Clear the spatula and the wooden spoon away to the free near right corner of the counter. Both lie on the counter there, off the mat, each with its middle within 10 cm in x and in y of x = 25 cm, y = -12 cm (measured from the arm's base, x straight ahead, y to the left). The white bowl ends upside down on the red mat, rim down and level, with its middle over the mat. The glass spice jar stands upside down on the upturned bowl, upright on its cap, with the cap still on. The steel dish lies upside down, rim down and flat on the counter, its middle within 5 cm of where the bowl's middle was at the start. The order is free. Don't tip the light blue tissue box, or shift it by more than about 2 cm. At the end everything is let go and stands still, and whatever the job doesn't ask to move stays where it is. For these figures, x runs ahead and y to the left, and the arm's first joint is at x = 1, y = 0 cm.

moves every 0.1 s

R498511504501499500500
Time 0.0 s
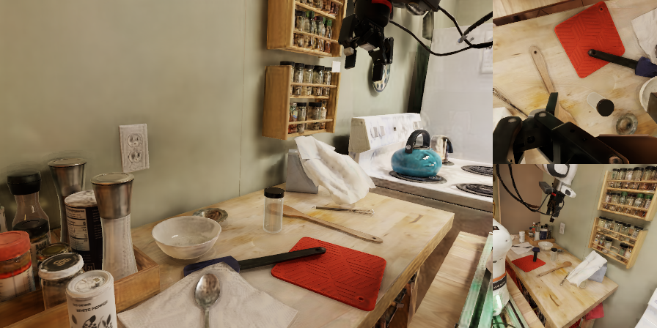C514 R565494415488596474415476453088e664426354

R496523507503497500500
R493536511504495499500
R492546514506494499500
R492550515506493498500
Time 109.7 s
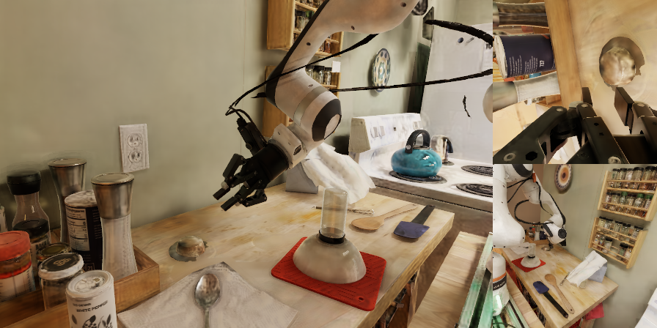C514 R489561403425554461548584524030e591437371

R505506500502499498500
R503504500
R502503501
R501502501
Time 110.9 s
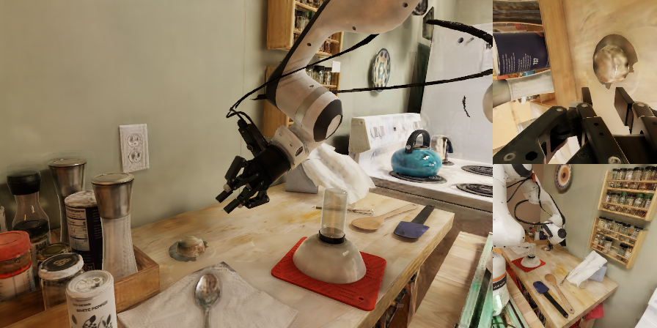C514 R491563403427556461550583526030e591437370

hold
hold
hold
R498499501
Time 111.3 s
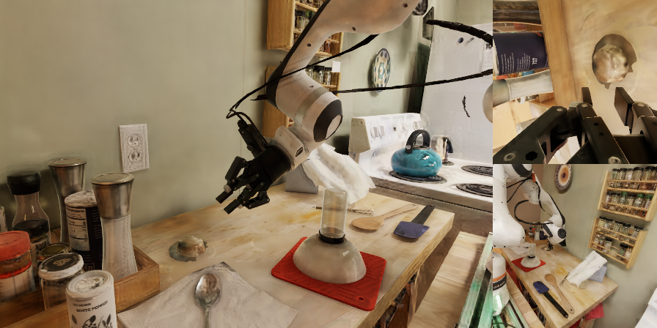C514 R491563403427556461550583526030e591437370

R498499501
R498499501
hold
hold
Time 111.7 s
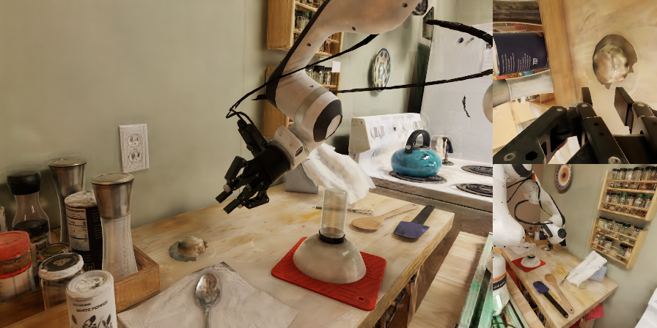C514 R491563403427556461550583526030e591437370

hold
hold
hold
hold
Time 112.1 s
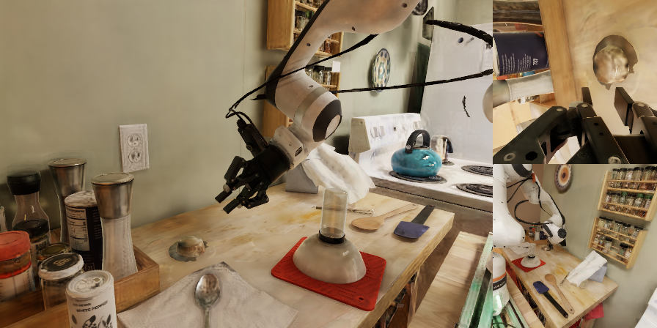C514 R490563403427556462549583526030e591437370

done
